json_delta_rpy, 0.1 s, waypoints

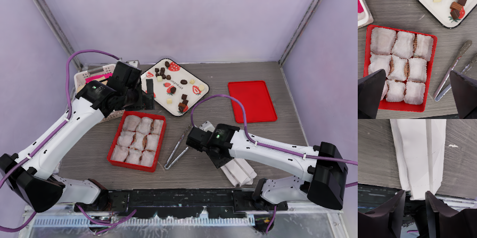R 136 -170 120, 34 -21 -92, 46 -82 35, 30. L 305 144 247, 64 -10 -76, -3 -99 10, 89. Camera -113 -8 858, 50 1 -87, -1 -100 -2

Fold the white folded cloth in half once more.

{"right": {"position": {"x": 7.6, "y": -19.0, "z": 42.3}, "rotation": {"roll": 5.3, "pitch": 5.1, "yaw": 3.6}, "grip": 0.33}}
